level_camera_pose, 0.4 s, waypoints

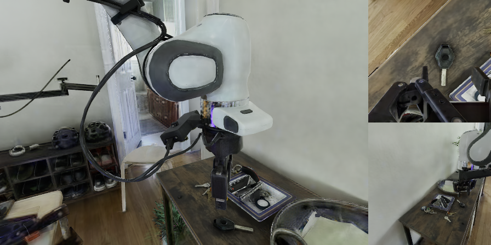R 69 288 359, 0 100 0, 30 0 95, 60. Camera 376, -2 31 95, 100 5 0
R517572340500600500530500595060

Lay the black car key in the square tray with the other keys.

R519591340500600500529500596060
